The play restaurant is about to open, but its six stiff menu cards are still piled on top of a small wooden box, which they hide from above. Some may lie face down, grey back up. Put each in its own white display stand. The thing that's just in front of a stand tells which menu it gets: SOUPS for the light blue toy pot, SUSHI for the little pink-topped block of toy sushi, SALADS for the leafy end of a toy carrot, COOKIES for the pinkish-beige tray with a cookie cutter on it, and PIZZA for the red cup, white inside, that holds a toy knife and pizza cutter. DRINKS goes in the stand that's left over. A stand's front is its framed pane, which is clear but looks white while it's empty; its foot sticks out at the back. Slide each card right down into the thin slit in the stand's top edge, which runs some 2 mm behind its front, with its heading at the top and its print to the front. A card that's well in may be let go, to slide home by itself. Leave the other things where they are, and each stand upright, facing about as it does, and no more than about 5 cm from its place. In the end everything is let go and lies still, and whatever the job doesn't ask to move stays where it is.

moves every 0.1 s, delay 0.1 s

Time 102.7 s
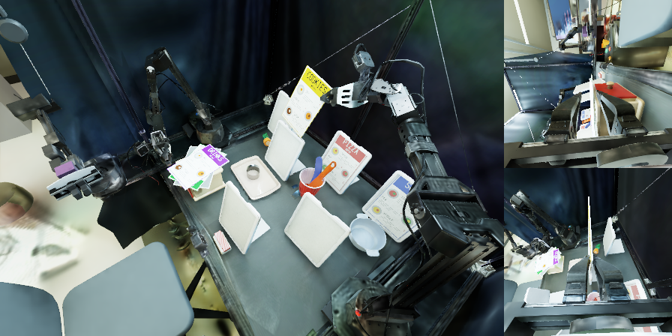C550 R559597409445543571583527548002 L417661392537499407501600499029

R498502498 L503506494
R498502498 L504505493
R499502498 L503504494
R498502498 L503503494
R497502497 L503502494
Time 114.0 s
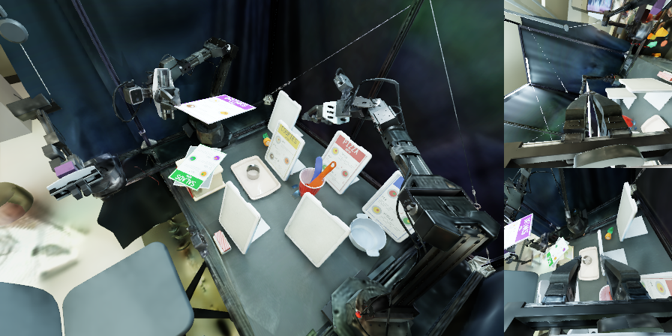C550 R546614405434550556575551543035 L451587380553487416485596475001

R434491487472491538500
R436486485470489539500
R441481484469487538500
R449479484469486537500
R457477485472485534500
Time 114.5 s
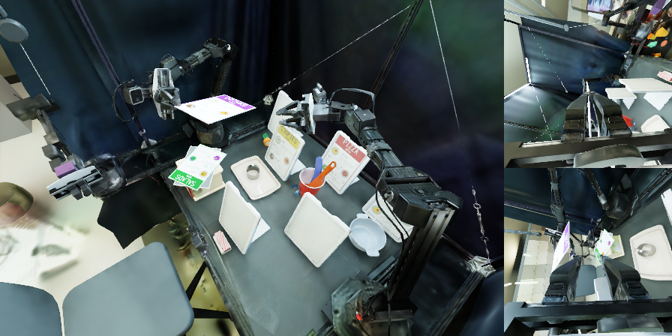C550 R521610400407522528526596512035 L451587380553487416485596475001

R466477486475486530500
R474478488480487525500
R481482490485489519500
R488488493491492512500
R493493494496495506500
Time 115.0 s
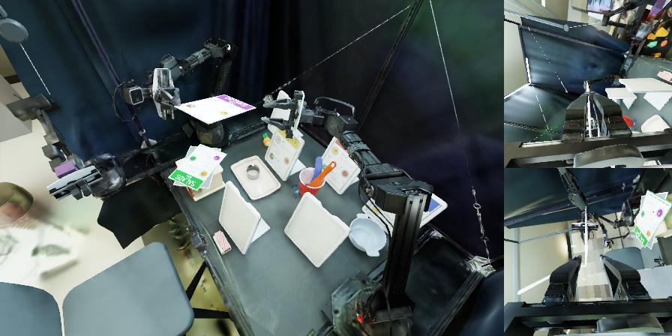C550 R509602396401491510489597478035 L451587380553487416485596476001

R496496495500497503500
R496497496
R496498496
R496498496
R496498496
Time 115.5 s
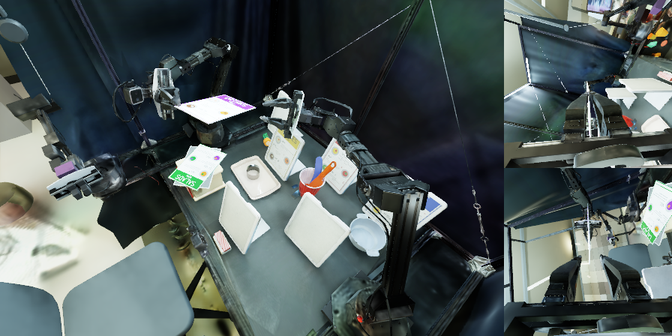C550 R508601396401487508486596475035 L451587380553487416485596476001

R496499497
R498500498
hold
hold
hold
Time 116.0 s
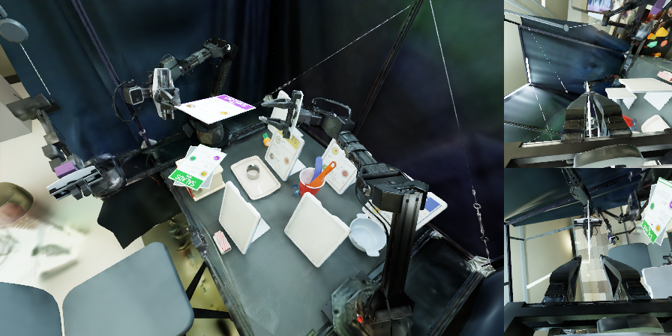C550 R507600395401487507486596476035 L451587380553487416485596476001

R485498502
R458493503
R447492501
R461494498
R484498499
R502499503
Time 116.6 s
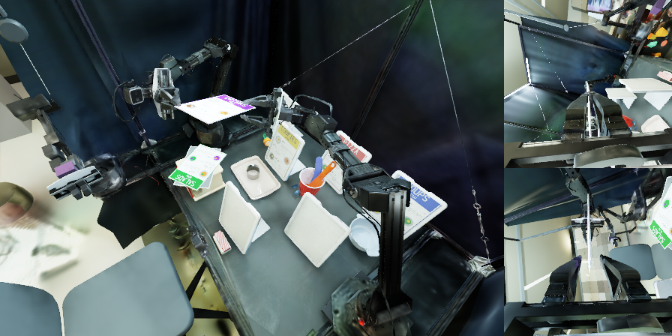C550 R491598394401487505486596477035 L451587380553487416485596476001

R506501505
R506501504
R506501504
R505501504
R503501502
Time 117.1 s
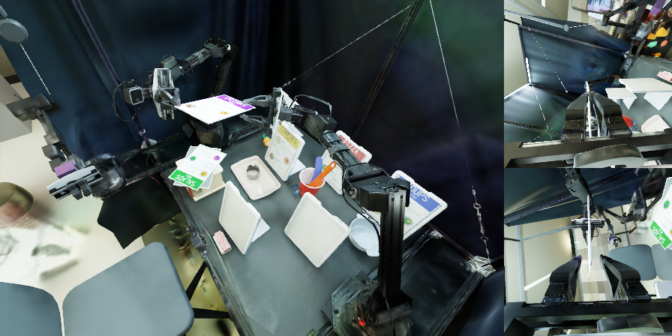C550 R492598395401487506486596477035 L451587380553487416485596476001

hold
hold
hold
R500500500500500500465
R500500500500500500465
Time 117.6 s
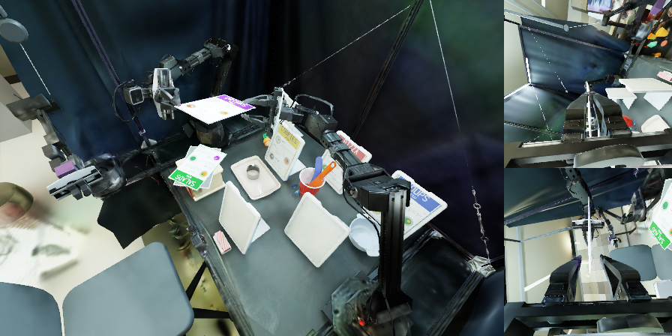C550 R493598395401487507486596477029 L451587380553487416485596476001

R500500500500500500479
hold
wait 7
L500500500500500500540
L500500500500500500540
L501500500500500500534
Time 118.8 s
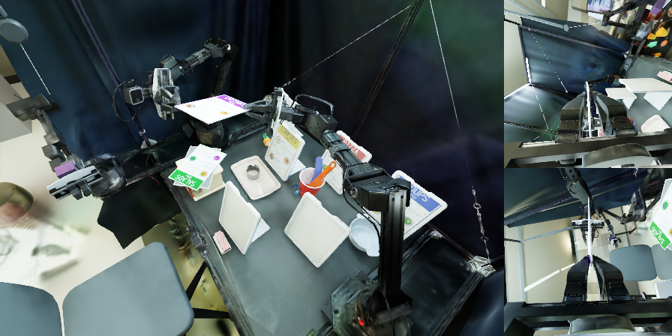C550 R493598395401487507486596476002 L451587380553487416485596476031

L500500500500500500515
hold
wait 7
R503497499501501499500
R515491496506502497500
R532482491514503493500
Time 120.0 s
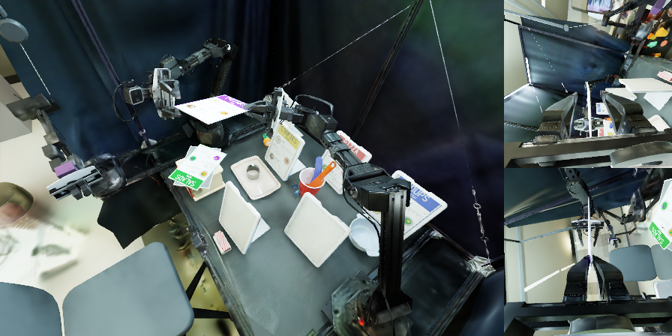C550 R493599396401488507486596477002 L451587380553487416485596476046

R550470484522505490500
R564464476528506486500
R572465467532507482500
R577469457533506478500
R578476448533506474500
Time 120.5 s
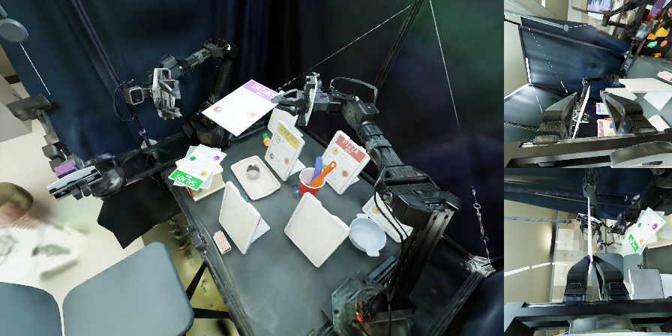C550 R518587387401504513506599514002 L451587380553487416485596476046

R577485441532507471500
R572494435529507469500
R566502432525506467500
R558510431521505466500
R550517434516505467500
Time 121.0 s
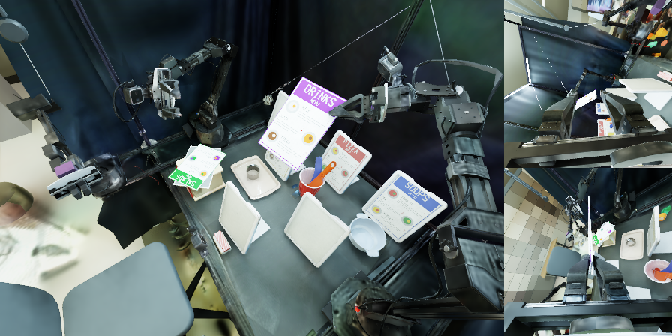C550 R554580357415540534553563557002 L451587380553487416485596476046

R542522439511505470500
R535525447507505474500
R527524457503504479500
R520521469500503485500
R513517482498502491500
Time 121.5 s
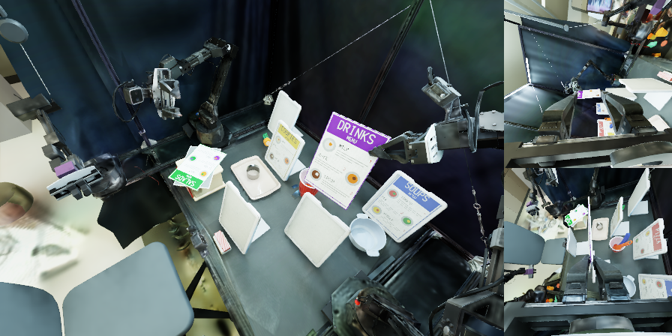C550 R567585334437562547574529561002 L451587380553487416485596476046

R508512494497501497500
R505509502497500501500
R504508505497500502500
R503507506497500502500
R503507506497500502500
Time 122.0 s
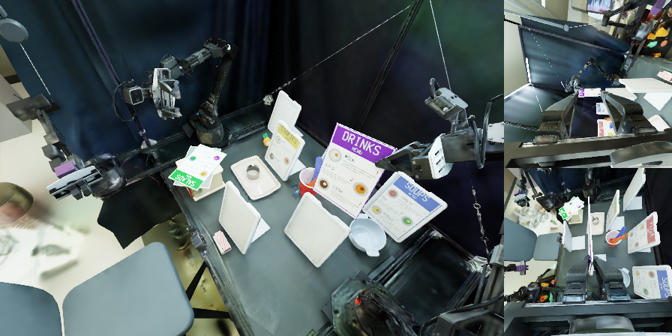C550 R569587329442566548576524560002 L451587380553487416485596476046

R503507506497500502500
R503506505497500502500
R502504504
R501502502
hold
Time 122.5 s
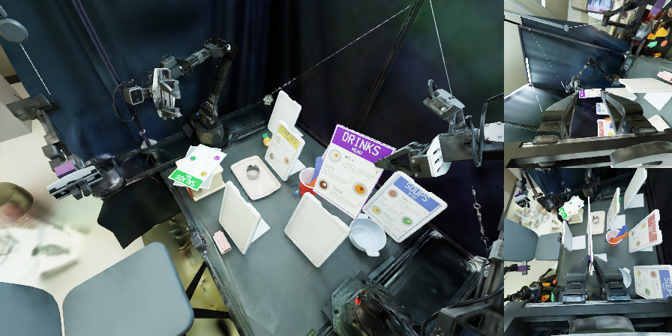C550 R570589331441566547576526559002 L451587380553487416485596476046

hold
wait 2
R500503500
R500506501
R501509501
R500507500
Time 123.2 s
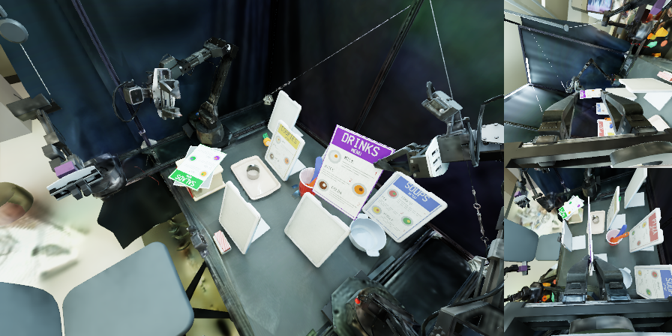C550 R570590331441566546576527559002 L451587380553487416485596476046

R500506499
R499506498
R499506499
R499504499
R498503498
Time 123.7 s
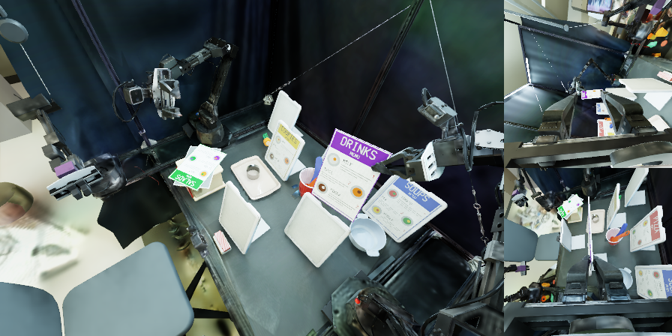C550 R571593332440566546576528559002 L451587380553487416485596476046

R498504498
R498503497
R497502497
R497503497
R497503498
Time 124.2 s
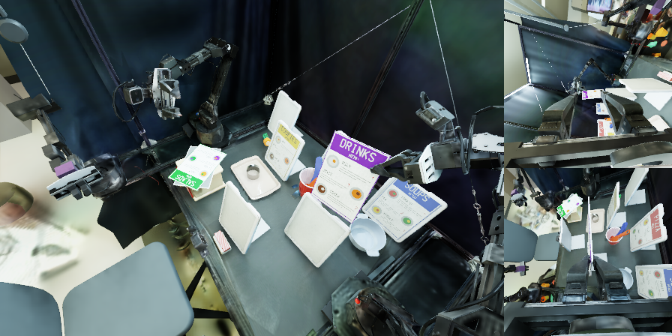C550 R570595331441566546576528559002 L451587380553487416485596476046

R497502498
R497502498
R497502498
R497503497
R497505497
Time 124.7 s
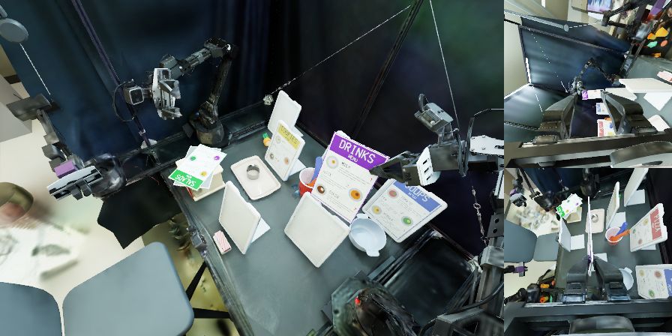C550 R570596331441565547577527558002 L451587380553487416485596476046

R497506497
R497507497
R497506497
R498505496
R498505496
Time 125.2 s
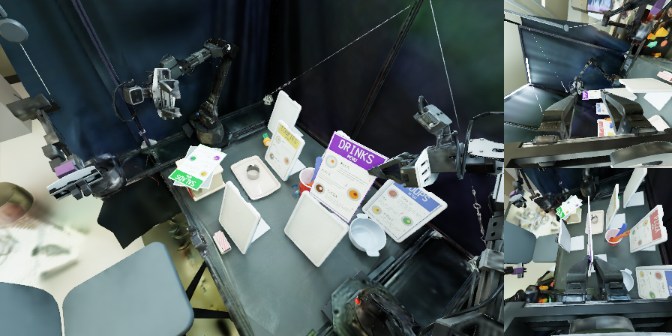C550 R570596331441564548577527558002 L451587380553487416485596476046

R498504496
R498504496
R498504496
R498504497
R498503497
R500495499
R502487500
R501489500
R501491502
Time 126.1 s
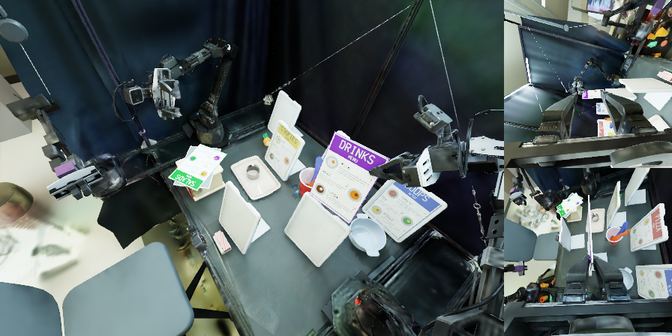C550 R570596331441566546576527559002 L451587380553487416485596476046

R500494502
R500494502
R500495501
R500495501
R499496501
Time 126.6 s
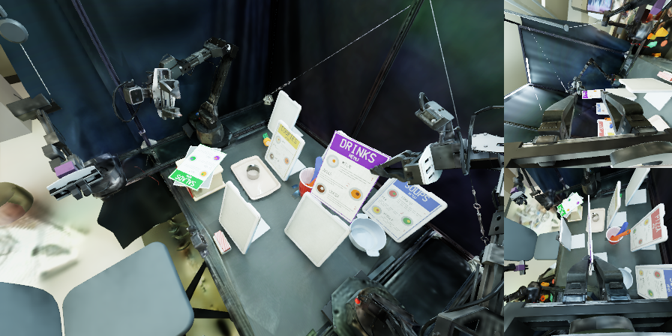C550 R570595331441566546576527559002 L451587380553487416485596476046

R499497500
R499498500
hold
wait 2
R499500500499499499500
R499501501498497498500
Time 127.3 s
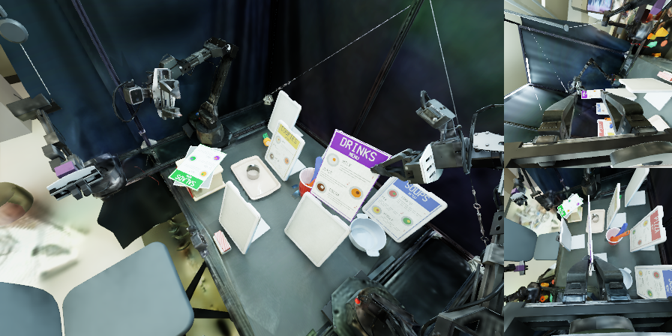C550 R570594331441566546576526560002 L451587380553487416485596476046

R500503501498498498500
R500505499
R501505499
R500505499
R500506499
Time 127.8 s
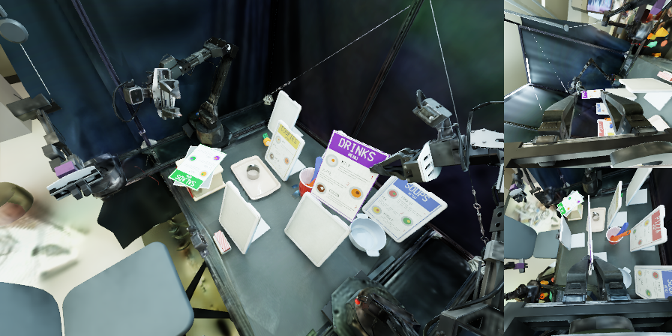C550 R570594331441567544575526561002 L451587380553487416485596476046

R499506498
R499507498
R499508497
R499508497
R499509498
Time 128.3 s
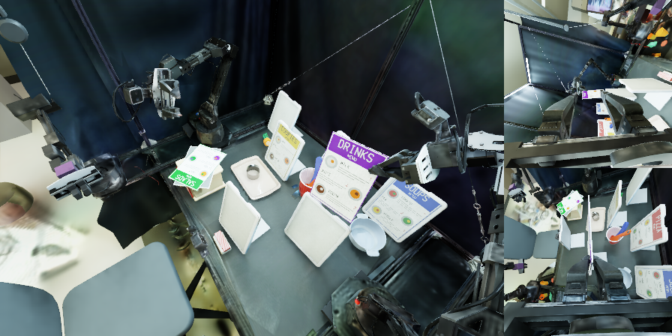C550 R570595331441567544575526560002 L451587380553487416485596476046

R499508498
R500506498
R500505498
R500504498
R500504498
R500504498
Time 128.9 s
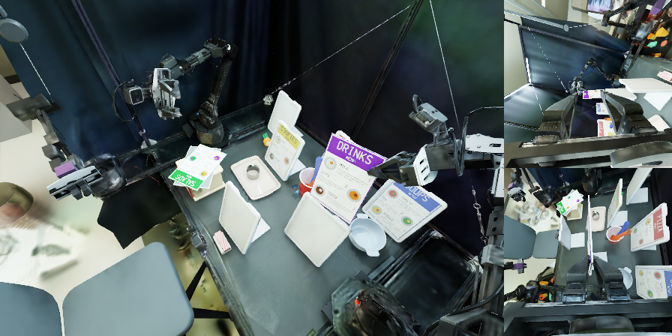C550 R569596331441567544575526560002 L451587380553487416485596476046

R500503499
R501502499
hold
hold
hold
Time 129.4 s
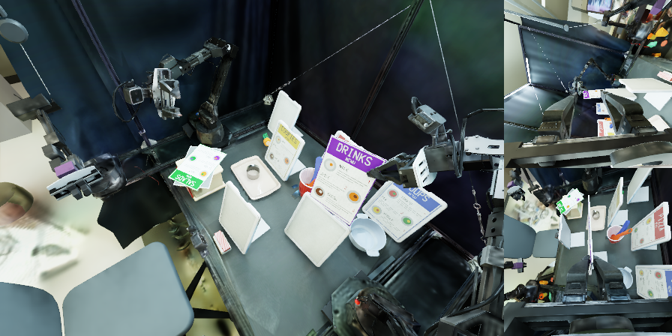C550 R569597331441568544575526561002 L451587380553487416485596476046

R501505497502501502500
R502508494504502504500
R504510491506503505500
R504511491506503506500
R503507494504502504500
R502508495503502504500
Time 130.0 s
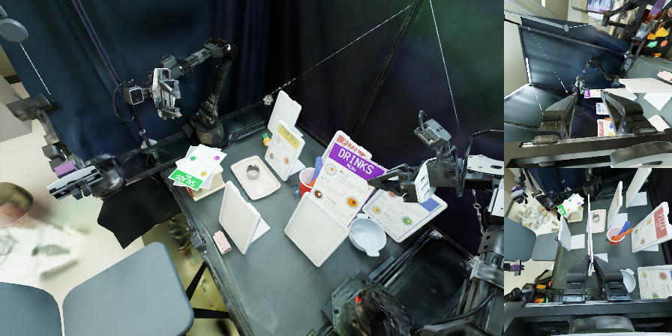C550 R570601327439562549575526561002 L451587380553487416485596476046

R501511495503501503500
R502509497503502503500
R500510497
R498512498
R497514498
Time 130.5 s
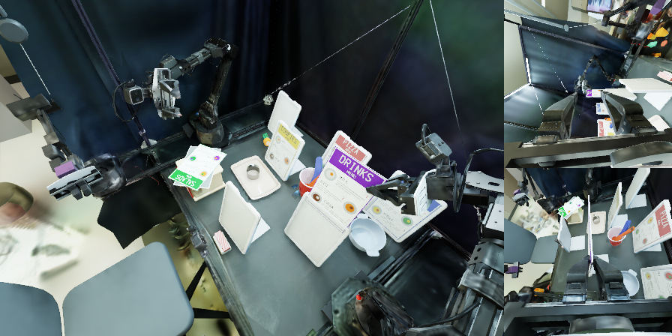C550 R570606325438558552575526561002 L451587380553487416485596476046

R497515498
R497515498
R497515498
R496516498
R495517498
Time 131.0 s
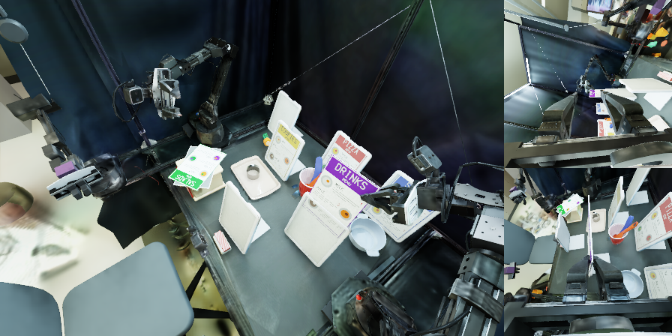C550 R569612324438557553575526560002 L451587380553487416485596475046

R495516498
R496516497
R496516497
R496516498
R496516498
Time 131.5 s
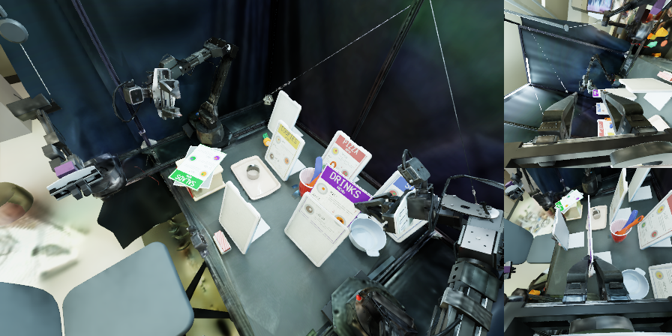C550 R567620323438557553575526560002 L451587380553487416485596475046

R496516498
R496516497
R496516497
R495516498
R495517498
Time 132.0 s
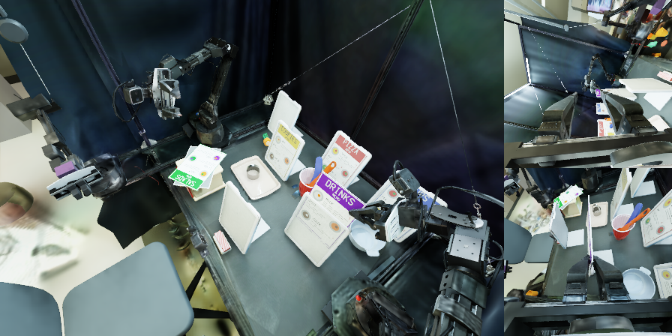C550 R566627321438557553576526560002 L451587380553487416485596475046

R496512498
R497511498
R497511499
R497508499500499501536
R498504500500499500536
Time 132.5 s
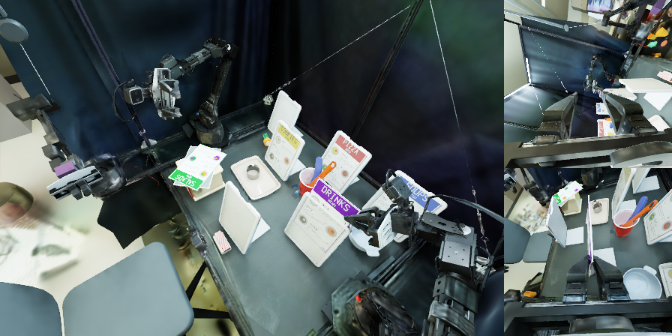C550 R565632321438557553575526560006 L451587380553487416485596475046

R499501500500500500525
R499499500500500501506
hold
hold
hold
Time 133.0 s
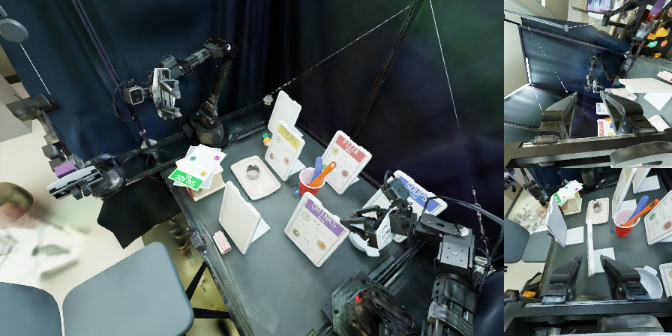C550 R564633320438557553575525561035 L451587380553487416485596475046

hold
hold
R504491500
R509482499
R516469499
R519460499
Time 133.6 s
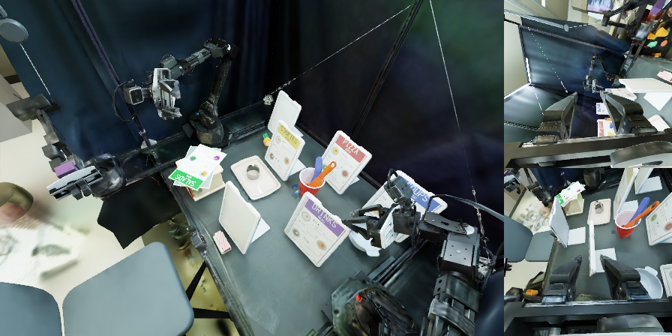C550 R565629320436557552574527561035 L451587380553487416485596475046

R519459499500501499493
R517460500500500499493
R511473501
R506486501
R503494501
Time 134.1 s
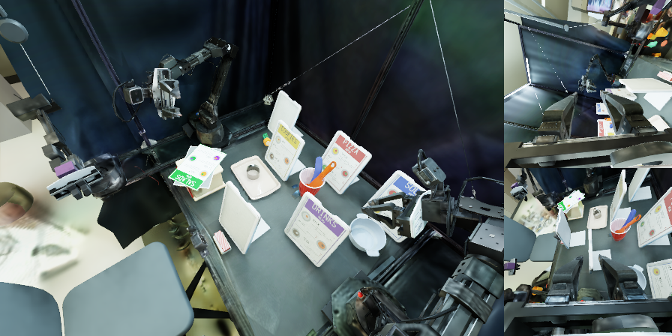C550 R571616319436557552574527561030 L451587380553487416485596475046

R503496501
R502497501
R503497501
R502498501
R502498501
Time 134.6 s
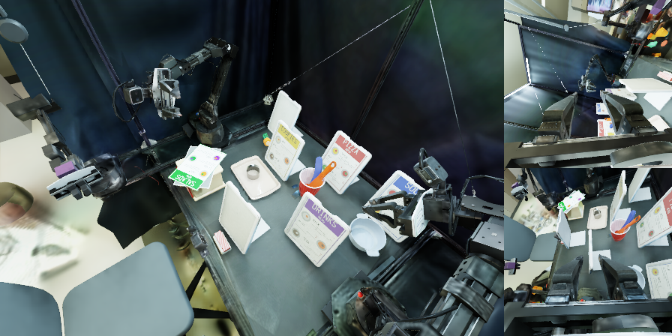C550 R572615319436557552574527561030 L451587380553487416485596475046

hold
R500500501499501500500
R500504502497503500500
R501508505494504499500
R500513508492506499500
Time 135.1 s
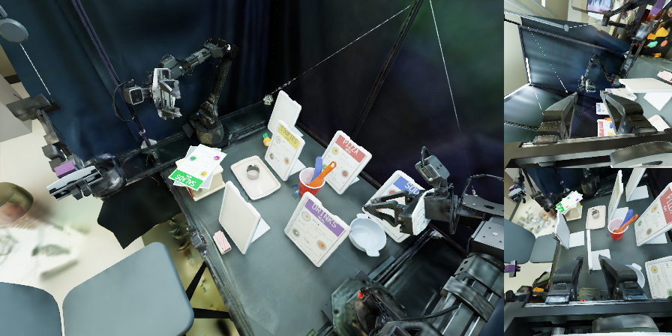C550 R573615320438558553577528558030 L451587380553487416485596475046

R499517511490507499500
R499519513489509498500
R499522515488511498500
R498523517488512497500
R496524520490513496500
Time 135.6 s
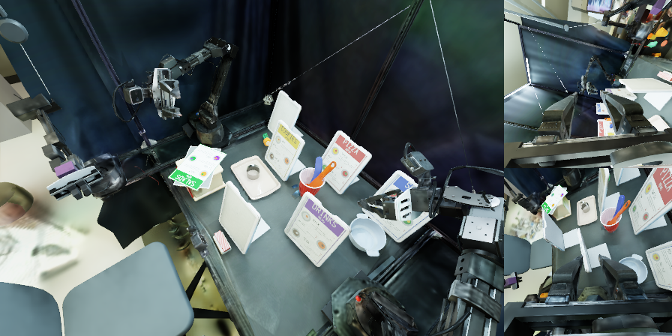C550 R573622327450569552586535537030 L451587380553487416485596475046

R494522521492513496500
R491520523495512496500
R489516524499512496500
R484511525502511497500
R480506524505509498500
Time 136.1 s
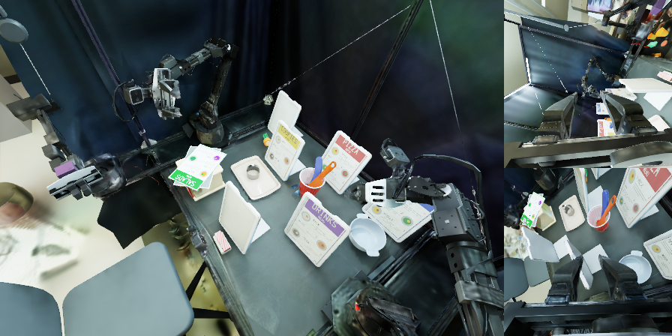C550 R570628337463574556593534517030 L451587380553487416485596475046

R476502523507507500500
R472498521509505501500
R470495518510504503500
R469493513510502504500
R470492509509500504500
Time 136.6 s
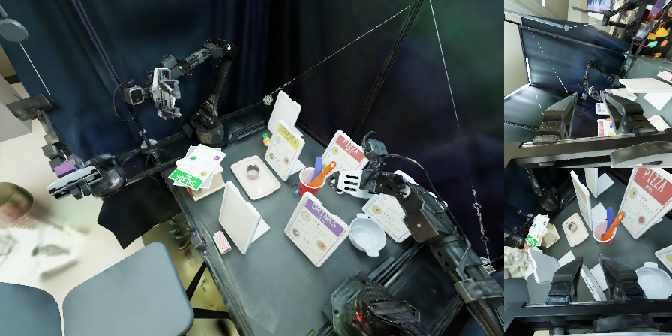C550 R558626348467565569592538509030 L451587380553487416485596475046

R474492506508499503500
R479494503506498502500
R486497501505498501500
R493499499503499500500
R498500498
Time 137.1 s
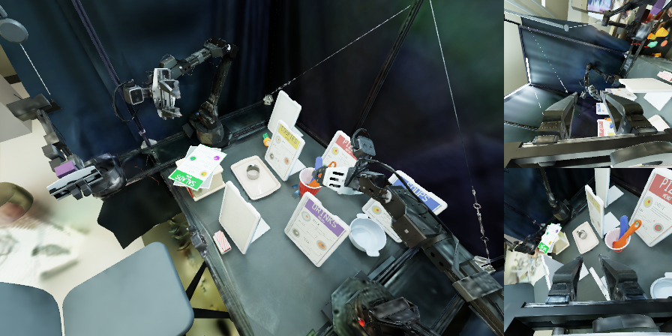C550 R550623350464558573590542512030 L451587380553487416485596475046

R499502497
R499502497
R499502498
R499502497
R498501498
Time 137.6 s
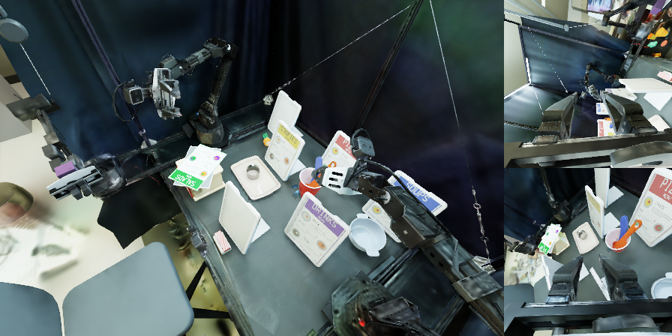C550 R550624350464558573590541512030 L451587380553487416485596475046

R499500498
hold
hold
hold
hold
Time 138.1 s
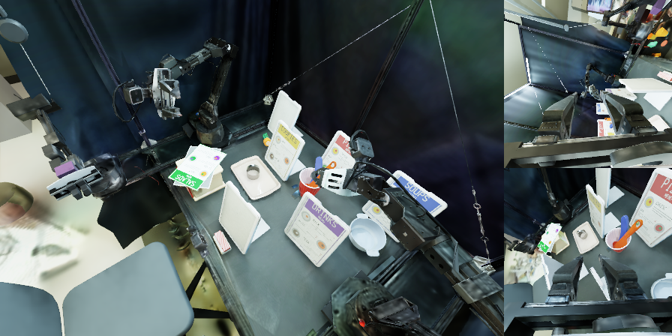C550 R550624350464558573591541513030 L451587380553487416485596475046

R499499503500500501500
R494497512501502504500
R487495524501504507500
R477491538502506512500
R468488549503507515500
R460489558504508519500
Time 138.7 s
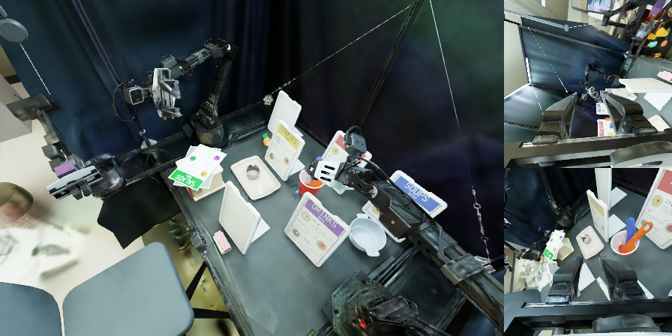C550 R544624358462554576586550507030 L451587380553487416485596475046

R451492562504508522500
R444496564505508524500
R437501563505507526500
R432507558505506528500
R430514551504505529500
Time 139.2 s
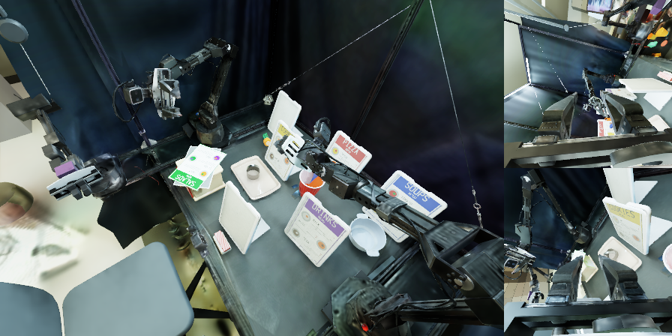C550 R521627385457537582563577498030 L451587380553487416485596475046

R429519542505503528500
R431522533505502528500
R435524523505500527500
R442524514504499525500
R450521508504498522500
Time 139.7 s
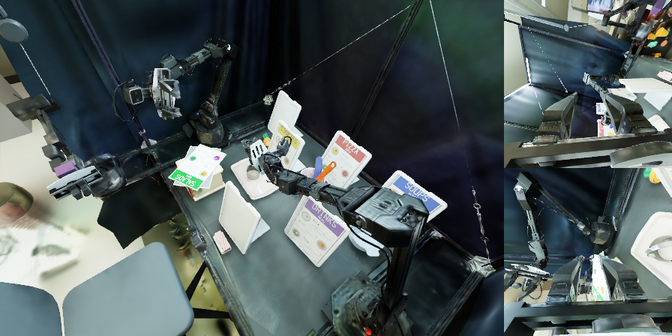C550 R492643400450517585524597495030 L451587380553487416485596475046

R459515503504498518500
R469508500504498514500
R480498500504499510500
R490490501504500506500
R496485502503500503500
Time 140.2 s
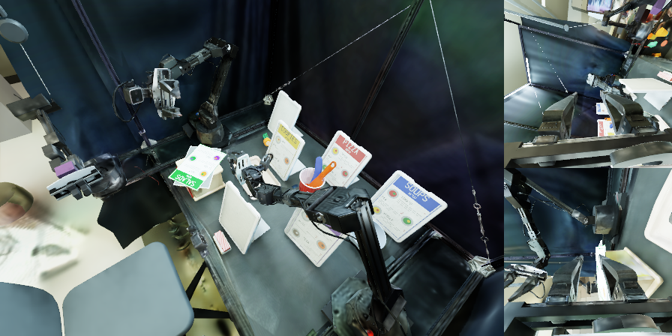C550 R477655401447504585503600497030 L451587380553487416485596475046

R498484502503500502500
R498483501503500501500
R498483501503500501500
R499483502503499501500
R499486501
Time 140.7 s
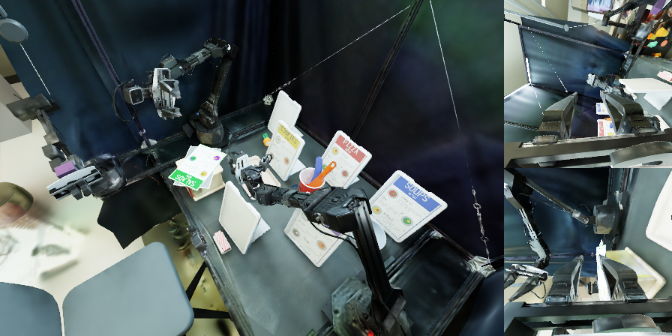C550 R477654401447504585502600497030 L451587380553487416485596475046

R499487501
R501488501
R501492501
R501496501
R501498501
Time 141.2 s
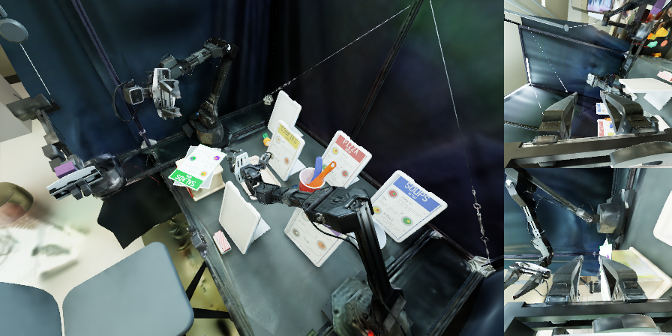C550 R476651401446502584502600499030 L451587380553487416485596475046

hold
hold
R502501501
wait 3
R500506500
R500512501
R499517501
R499525501
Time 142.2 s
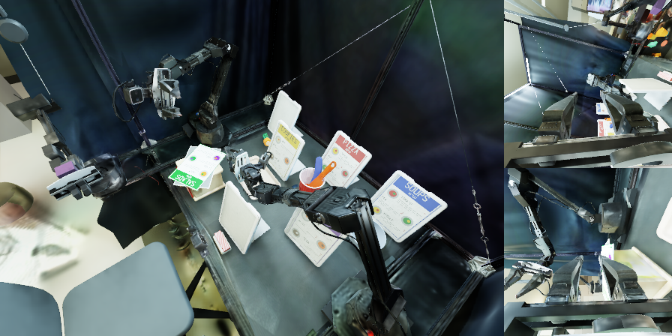C550 R476651401446500584500600500030 L451587380553487416485596475046

R500528502
R500527502
R501522502
R499520502
R499521502
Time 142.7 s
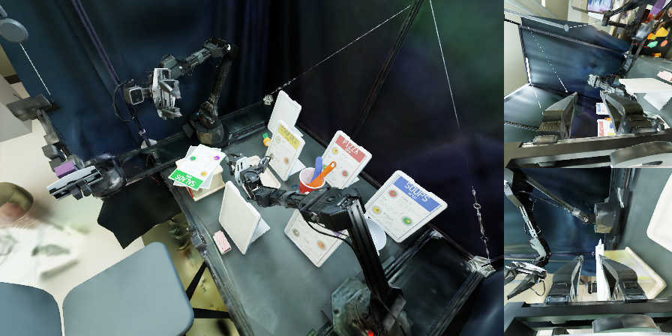C550 R476657401446500584500600500030 L451587380553487416485596475046

R499522503
R500519502
R499517504
R498515506
R497515507
